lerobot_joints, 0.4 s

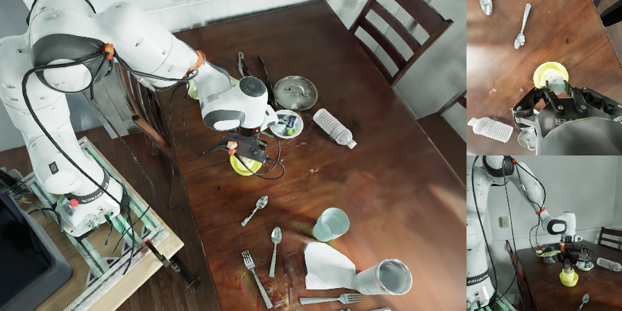R joints -15 15 -13 -135 6 148 -57, 445 -252 113, -2 -1 -100, -42 91 0, 42. Camera 47 -571 1066, 33 32 -89, 71 -70 2
{"j1.pos": -15.3, "j2.pos": 14.7, "j3.pos": -13.2, "j4.pos": -134.7, "j5.pos": 6.1, "j6.pos": 148.4, "j7.pos": -56.8, "grip.pos": 48}

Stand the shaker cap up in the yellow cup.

{"j1.pos": -17.0, "j2.pos": 16.9, "j3.pos": -11.8, "j4.pos": -133.4, "j5.pos": 9.3, "j6.pos": 149.7, "j7.pos": -60.2, "grip.pos": 3}
